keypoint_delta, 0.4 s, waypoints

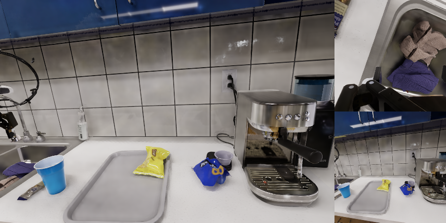R -679 219 589, -7 99 11, -97 -5 -23, 87. Camera 414, -2 25 97, 100 7 0

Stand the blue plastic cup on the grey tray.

R528501468551484439550514561
